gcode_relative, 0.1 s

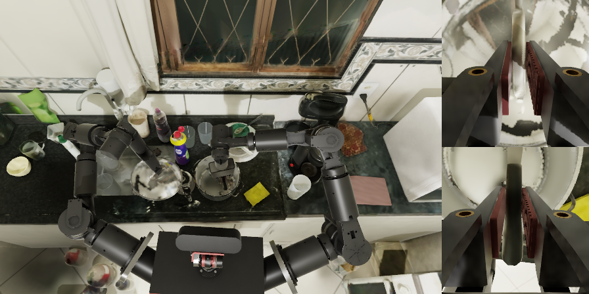R 316 -31 328, 17 -5 -98, 25 -96 9, 14. L 297 251 415, 6 -6 -100, -66 -75 0, 12. Camera -131 -18 1432, 48 1 -88, 5 -100 2

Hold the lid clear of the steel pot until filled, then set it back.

T1 G91 G1 X-1.5 Y2.6 Z-1.1 A-0.3 B-0.4 C0.1 S9.4
T2 G91 G1 X0.0 Y0.0 Z0.0 A0.0 B0.0 C0.0 S0.0
